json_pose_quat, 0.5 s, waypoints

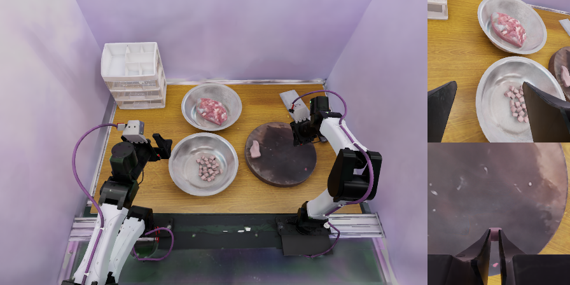R 328 -314 94, 35 19 -91, 40 -92 -4, 9. L 251 236 247, 94 -25 -25, -17 -94 30, 86. Camera -169 45 965, 50 -1 -87, -1 -100 0
{"right": {"position": [0.328, -0.314, 0.094], "rotation": [0.061, -0.959, -0.196, -0.197], "gripper": 0.009}, "left": {"position": [0.251, 0.236, 0.247], "rotation": [0.174, 0.790, 0.022, 0.587], "gripper": 0.086}}

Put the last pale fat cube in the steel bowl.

{"right": {"position": [0.300, -0.108, 0.138], "rotation": [0.048, -0.955, -0.196, -0.215], "gripper": 0.000}, "left": {"rotation": [0.175, 0.790, 0.021, 0.587]}}
